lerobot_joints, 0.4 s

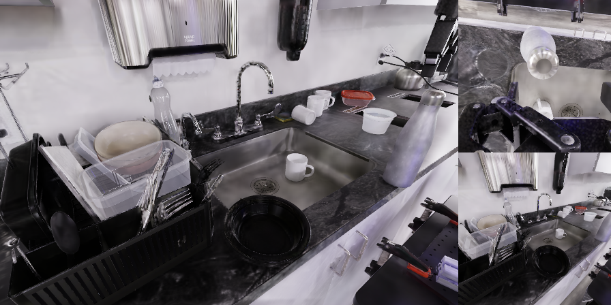R joints 4 -51 -3 -149 -1 99 -3, 285 11 296, 0 1 -100, -9 100 1, 89. Camera 101 666 405, 73 -46 -50, -54 -84 -3
{"j1.pos": 4.5, "j2.pos": -50.7, "j3.pos": -2.6, "j4.pos": -149.4, "j5.pos": -0.8, "j6.pos": 98.6, "j7.pos": -3.4, "grip.pos": 100}

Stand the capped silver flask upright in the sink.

{"j1.pos": 3.5, "j2.pos": -52.9, "j3.pos": -4.1, "j4.pos": -150.3, "j5.pos": -2.9, "j6.pos": 97.0, "j7.pos": -5.7, "grip.pos": 100}
